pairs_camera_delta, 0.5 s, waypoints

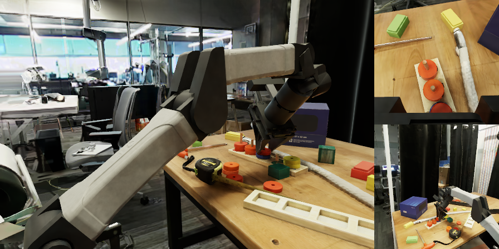R 203 65 637, -21 56 80, 95 -6 29, 35. Camera 234, -2 -98 -20

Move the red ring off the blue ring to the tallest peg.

position x=-1 y=-12 z=-3 rotation rx=+0.9 ry=+0.7 rz=-1.2 grip=-17
